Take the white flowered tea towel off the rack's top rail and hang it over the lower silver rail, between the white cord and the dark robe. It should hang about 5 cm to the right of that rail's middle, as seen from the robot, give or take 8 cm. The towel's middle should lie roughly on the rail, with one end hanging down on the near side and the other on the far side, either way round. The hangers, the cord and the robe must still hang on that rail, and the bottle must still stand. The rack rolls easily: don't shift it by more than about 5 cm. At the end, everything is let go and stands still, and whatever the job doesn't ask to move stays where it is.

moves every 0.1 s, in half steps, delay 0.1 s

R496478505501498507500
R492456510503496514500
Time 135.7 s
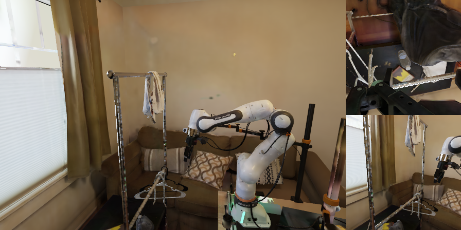C513 R526646540477596486470479407089e650564498

R485420515505494526500
R480392522508492533500
R479366526509490542500
R477354525509488547500
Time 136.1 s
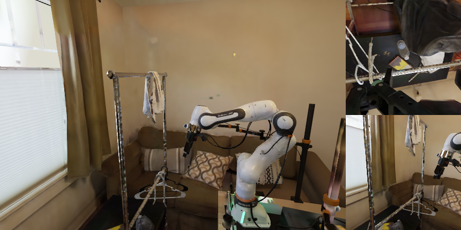C513 R524636542469594489474480406089e654566498

R476348522507486551500
R475346520507484551500
R473346519507484551500
R470348520507484551500
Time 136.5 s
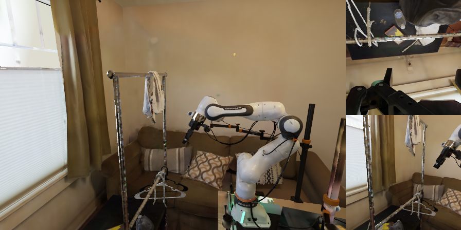C513 R521615547448585492483481403089e662571498

R469348522507484551500
R469348522508484549500
R471348523508484549500
R470346525508484549500
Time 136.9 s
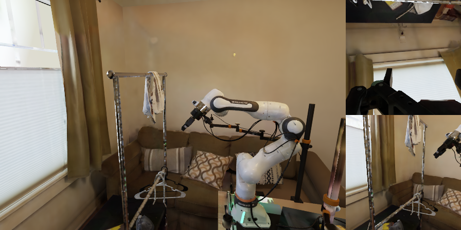C513 R517593551429570492494483402089e667575502

R470346525508484549500
R470346526508484549500
R470346526508484549500
R470346526511484548500
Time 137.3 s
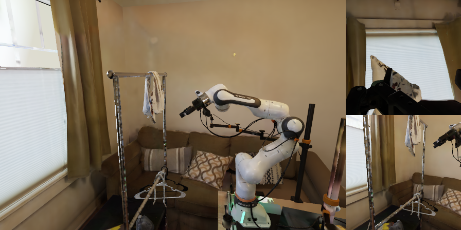C513 R513570555415552491503487401089e668577509

R470346526511484548500
R472346527511484548500
R474356526510484545500
R475366524509486542500
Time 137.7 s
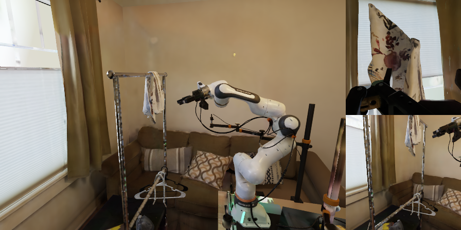C513 R509549559406532487511495401089e667577519

R482408517506490528500
R487446510504492517500
R493472506503496510500
R495482507501498507500
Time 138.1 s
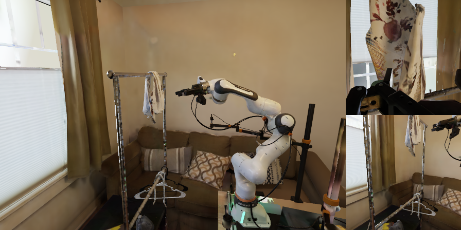C513 R507536561403520484517499401089e665578527

R496486505
R496488505
R496490505
R497492503
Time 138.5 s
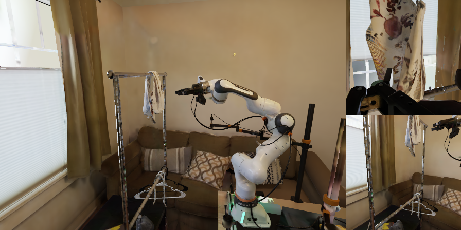C513 R507535561403518483517500401089e665578527

R497496503
hold
hold
hold
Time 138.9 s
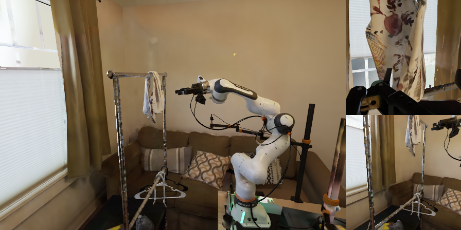C513 R507535561403517483517500402089e665578528

hold
R472502495
R447504491
R421506487
R404510486
R419508491
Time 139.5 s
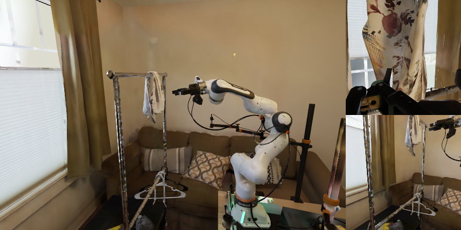C513 R500535560403517483518500402089e661575530

R425506493
R437504496
R445502497
R460502499
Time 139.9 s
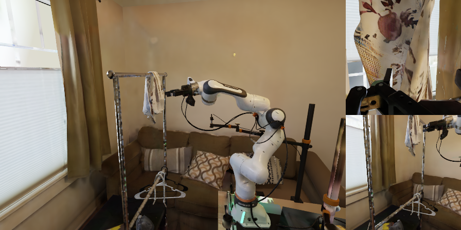C513 R488537558403517483517500402089e653571532

R466502499
R472502499
R475500498
R477500497
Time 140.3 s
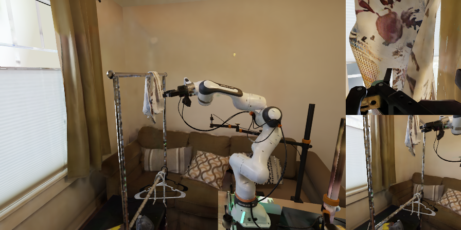C513 R482538557403518483517500401089e648568533

R479500498
R481502499
R483502499
R485502500
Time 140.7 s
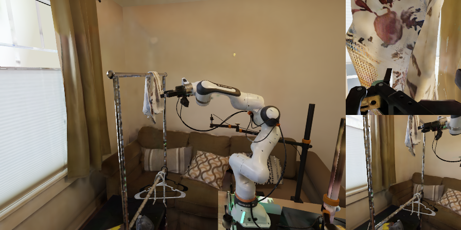C513 R479538556403518483517500401089e645567533

R491500501501500498460
R495498502501500498460
R499496502500500500460
R502498501500500500460
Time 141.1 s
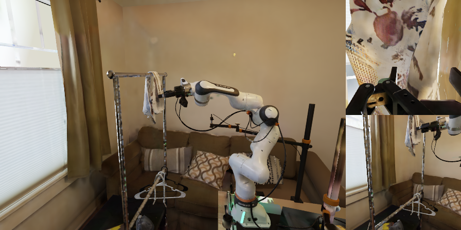C513 R477539556403518484517500401072e644567533

R502500501498498499460
R502500501498498499460
R502500501498498499460
R503500499500498500461
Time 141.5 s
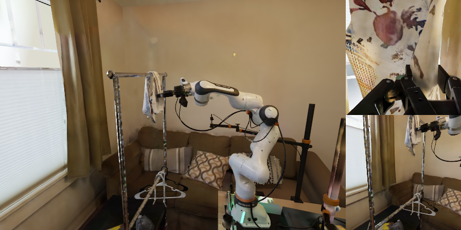C513 R477538556403518484517500401039e643567533

R503500499500498500461
R503500499500498500461
R503500499
R503500497
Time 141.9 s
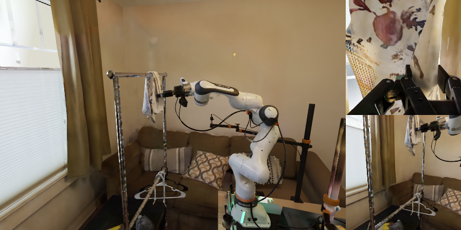C513 R477538557403518483517500401039e643567534

R503500497
R503500497
hold
hold
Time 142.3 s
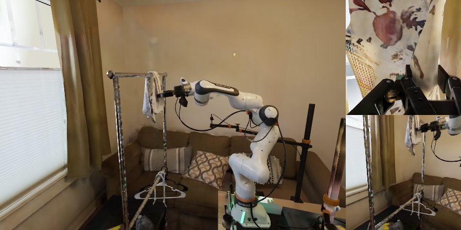C513 R477538557403518483517500402039e643567534

hold
hold
hold
hold
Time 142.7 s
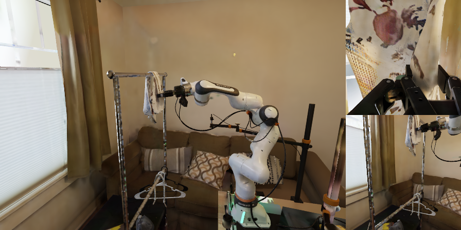C513 R477538556403518483518500402039e644567534

hold
R519486495499500493490
R537470489496502488490
R555446486494502482490
R568428487495506481490
R562414491496508483490
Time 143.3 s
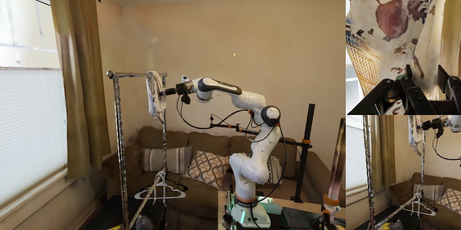C513 R483534554404521480521498402039e646567531

R554406496497508486490
R534398501498508488490
R519392506498510488490
R495384511499512493490
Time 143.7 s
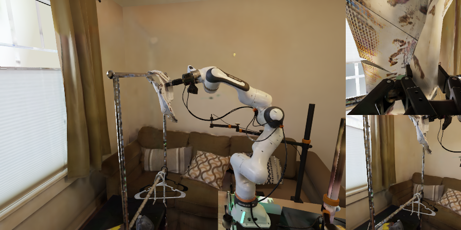C513 R493519551406525478522496403039e647566526

R477378514502512496490
R458374517503512503490
R447368517503512508490
R443362518503510514490
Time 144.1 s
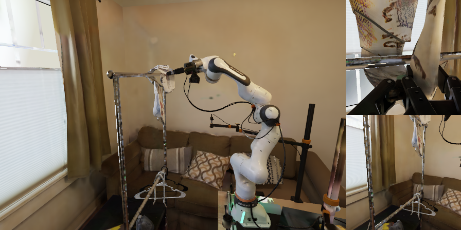C513 R494502551405523479521497402037e640562525

R447352517504508521490
R462336513507508531490
R471334508510506539490
R483336504513506547490
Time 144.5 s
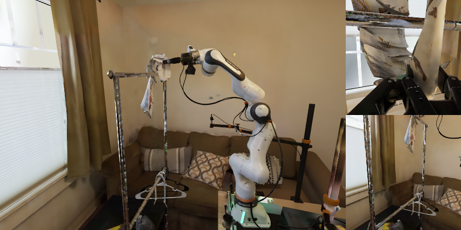C513 R488484553403514480520501402036e627559525

R493334501515508554490
R504348495515508554490
R511358489513506553490
R521366485513506553490
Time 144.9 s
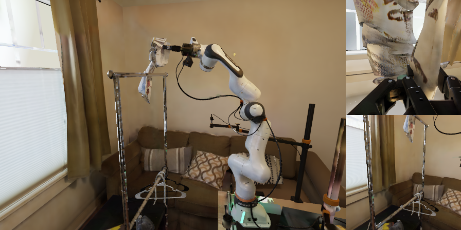C513 R489461553402489481518513402036e619558525

R529370482513506553490
R542374476513506553490
R553376472513504553490
R571378464511504552490
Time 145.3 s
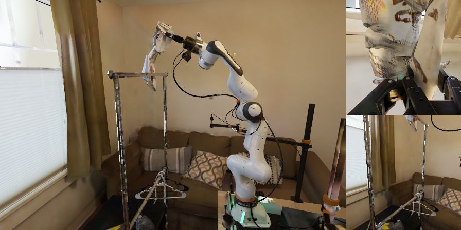C513 R494443551408465481512523403036e615558527

R588378460512502550490
R607386455509502541490
R620394450508500533490
R616412448504500523490
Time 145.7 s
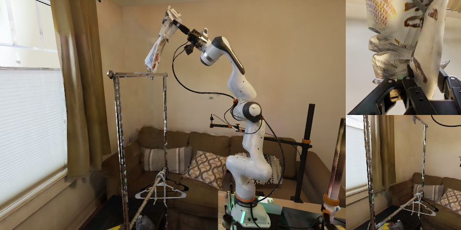C513 R507427547419446478505531405036e613559528

R604430452502502512490
R583450456500504504490
R559466462
R543478464
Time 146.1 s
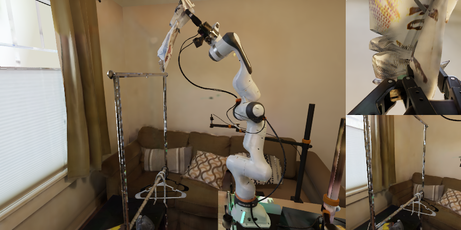C513 R524415542425439477502533406036e615558526

R531484467500502494490
R526488469500502494490
R522490472499502493490
R517492475499502493490
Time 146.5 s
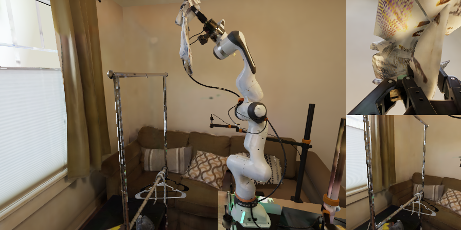C513 R531412539425438477502533406036e617558524

R512494475499502493490
R508496475499502493490
R507496477498502495490
R507496477498502495490
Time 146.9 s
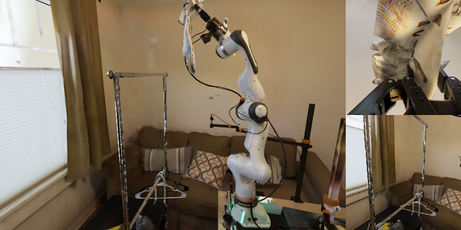C513 R534411538424439477501533406036e618558524

R505498478498502495490
R499500480499502493490
R494502482499500493490
R492502484499500493490
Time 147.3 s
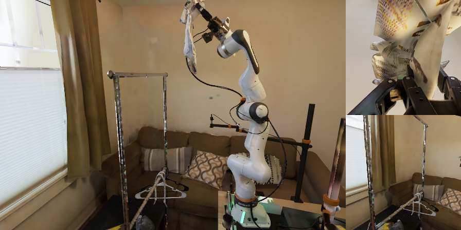C513 R536410537425438477501533406036e619558523

R492502484498502495490
R491502485498502495490
R490502487
R489504491
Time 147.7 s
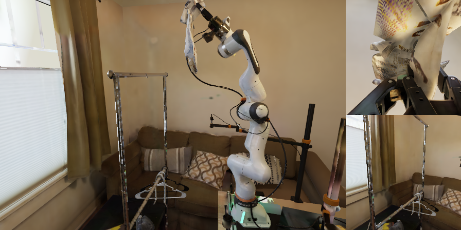C513 R536410536424439477502533406035e619557523

R492502494
R496502498
hold
hold
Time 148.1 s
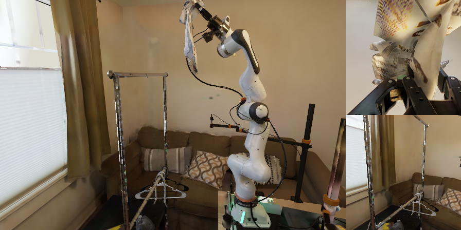C513 R535411535423440478502532405035e619557522

hold
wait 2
R502526501498498495490
R502552501496498488490
R502580501494498482490
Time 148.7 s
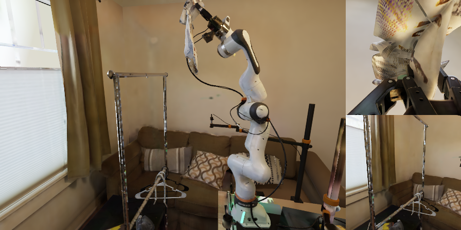C513 R535412535422441478502532405035e621558522

R503598503492498477490
R504606502492498477490
R502612501492496477490
R500616500492496477490
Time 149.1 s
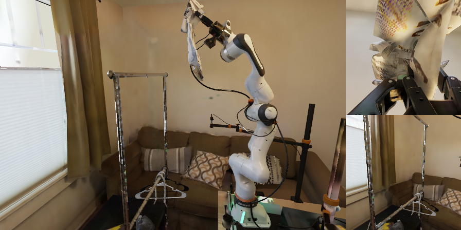C513 R535423535416449480506528404035e634560523

R497620501492496477490
R499600502493498480490
R499600502493498480490
R497604503493498480490
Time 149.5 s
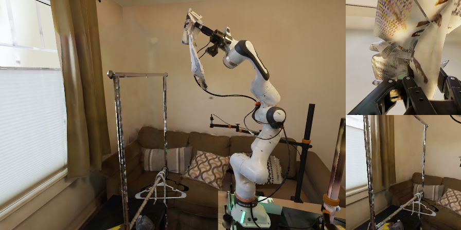C513 R534437535412457481510524403035e646564523

R495612502492496477490
R497596503493496480490
R498596504493496480490
R496598505493496480490
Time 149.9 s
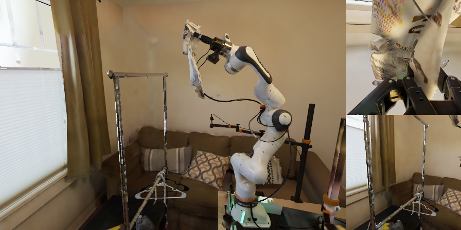C513 R533450535408466481513519403035e654568521

R493606506492498477490
R495590507492498482490
R493590506492498482490
R491592505492496482490
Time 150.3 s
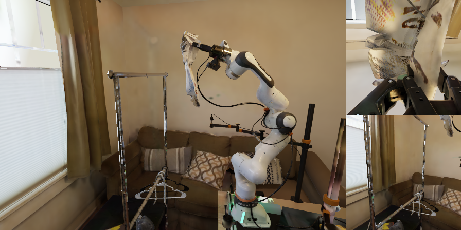C513 R531463535405474481515515402035e660571520

R489600506491496479490
R491584507492496482490
R489584511492496482490
R486586514492496482490
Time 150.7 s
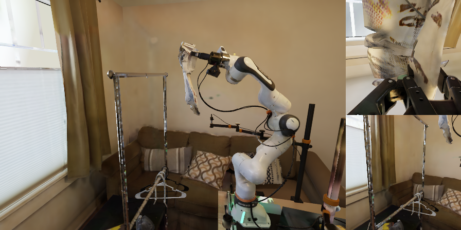C513 R529476535403483481518510402035e664574519

R481594516491496481490
R485580515492498484490
R482580517491498485490
R481582516492496484490
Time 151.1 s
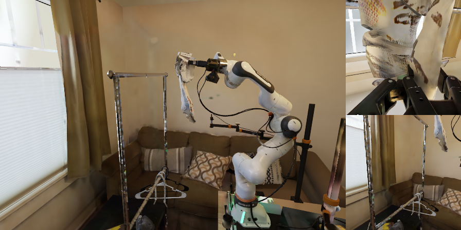C513 R525488535402491480520505402035e667576518

R477590519490496483490
R482576518491496485490
R480576518492496488490
R478576517492496488490
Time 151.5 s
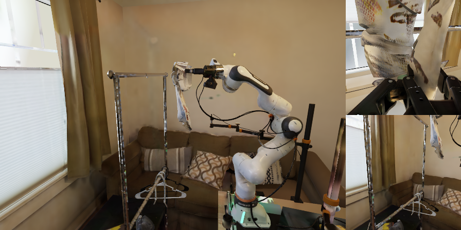C513 R521501537402499479521499402035e668577517

R473584517492496488490
R479568515493496491490
R474568515493494491490
R472568516492494493490
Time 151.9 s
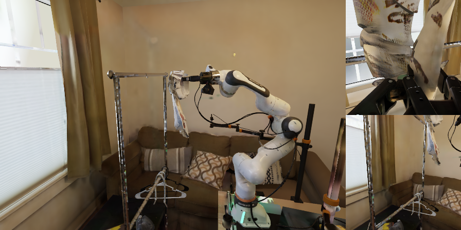C513 R515514538403506478521495402035e669578518

R465574516492494493490
R469560513493494495490
R462558513493494497490
R455558514494494498490
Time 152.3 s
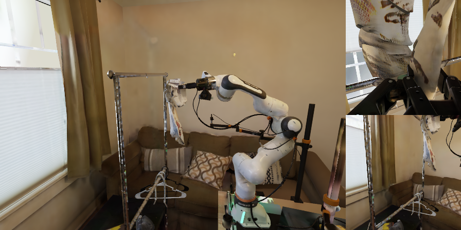C513 R511525540403512477521490403035e668578519

R447562517494494498490
R452550517494494500490
R447548517495494502490
R443550518495494502490
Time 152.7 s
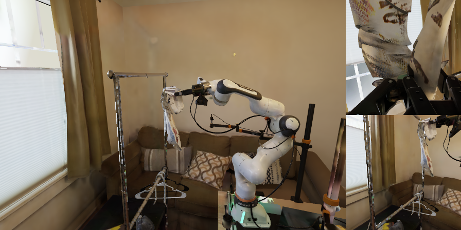C513 R505536541404516476522487403035e667577522

R438556520496494500490
R445544518495496502490
R442544520495496502490
R438544520
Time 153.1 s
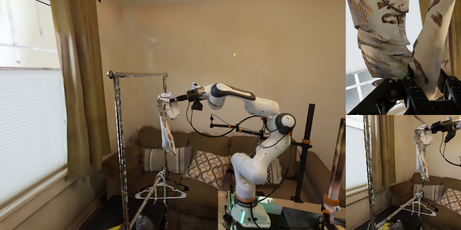C513 R498545543405519474523484404035e663576526

R431552521497498503490
R440542521
R436544519497498501490
R434546523
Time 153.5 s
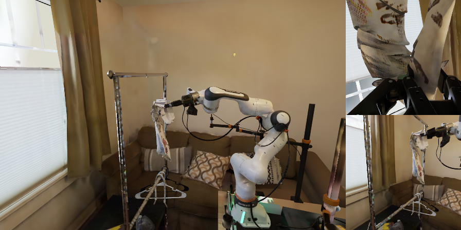C513 R490554545406520473524483404035e658574531

R427552524497498503490
R437542522
R435546521497498503490
R435548521
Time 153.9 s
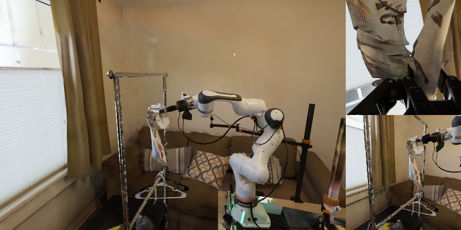C513 R482564547407522472524481405035e652572536

R432554524499498502490
R439542522
R441546523499500502490
R441550523499500502490
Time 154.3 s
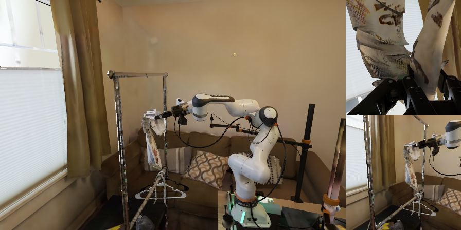C513 R475574548407524471525480405035e646571541

R438558524497500501490
R448546522
R453550520
R457556519499502502490
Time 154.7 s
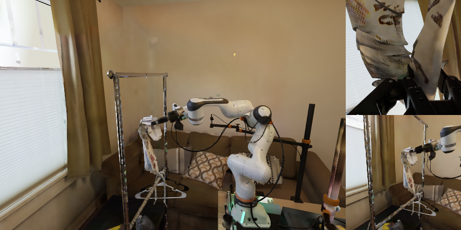C513 R469584550408525470525478406035e640572547

R457568519500500500490
R470582516498500499490
R480588511498500499490
R491588507498500499490
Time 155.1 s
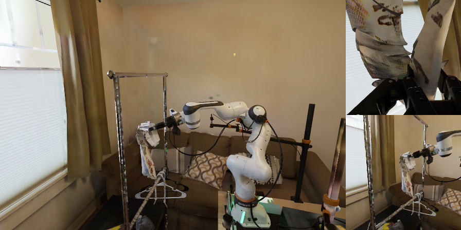C513 R465595551409528470524477406035e635573551

R506586502498500499490
R517584501498498499490
R524586499496498500490
R517560501
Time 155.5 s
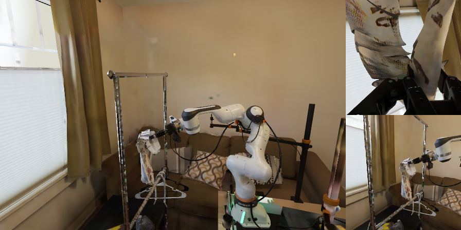C513 R466610551410532470523476406035e634576555

R522560498497498503490
R527562498497498501490
R534576497498500499490
R530564500
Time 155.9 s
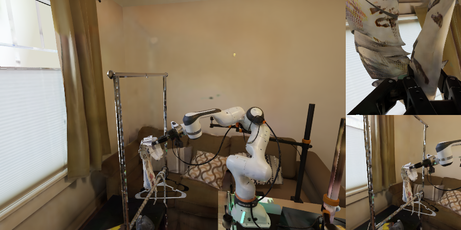C513 R470620551411533468523474406035e637580558

R535568499498500499490
R539570501498498499490
R545578501499498497490
R538566503
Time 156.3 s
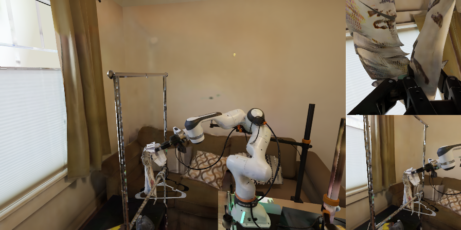C513 R475631549413536468523472407035e639582560

R539568501498500499490
R539572501498500499490
R540580501499498497490
R533566503
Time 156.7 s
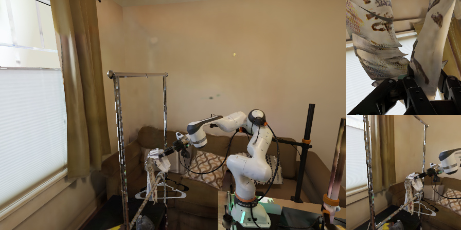C513 R482644549414539467522469407035e643586561

R533568503501498498490
R533574503500498496490
R535584504500498494490
R528572505
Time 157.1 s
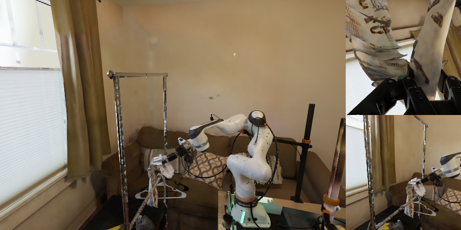C513 R488655548416543465521467408035e645588562

R528574505500498494490
R528578505499498493490
R529588503499498491490
R524578504499496493490
